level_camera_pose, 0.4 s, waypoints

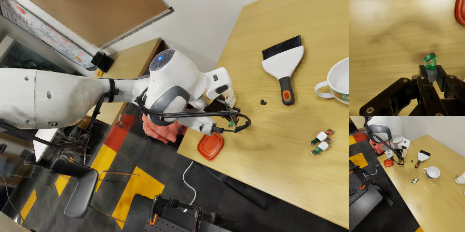R -207 522 381, 0 100 4, -76 -3 65, 19. Camera 631, -54 59 60, 74 67 0
R448631345500600504424497565019

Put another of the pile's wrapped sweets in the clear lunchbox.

R435627385500600500431500572000
